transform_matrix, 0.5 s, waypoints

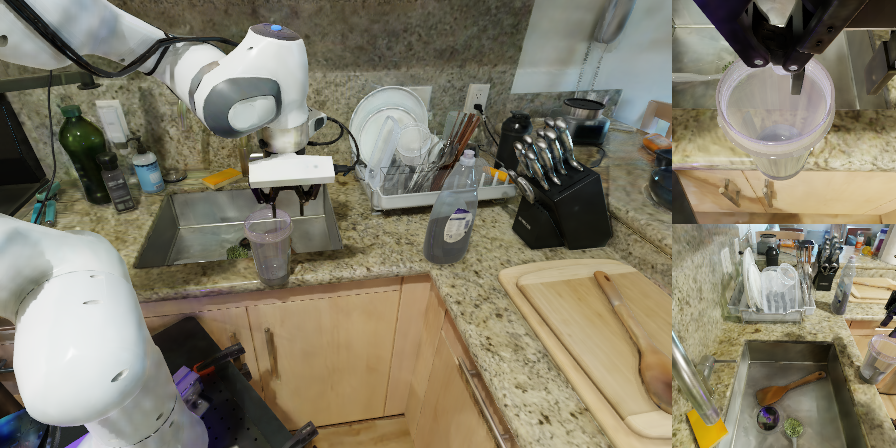R 379 126 337, 10 18 -98, 82 -57 -2, 51. Camera 9 -397 739, 57 59 -57, 72 -70 0
matrix: 0.559 0.823 0.104 0.379 0.803 -0.568 0.178 0.126 0.206 -0.016 -0.979 0.337; gripper: 0.051

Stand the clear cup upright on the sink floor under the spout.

matrix: 0.556 0.823 0.116 0.386 0.805 -0.568 0.172 0.132 0.207 -0.002 -0.978 0.296; gripper: 0.052
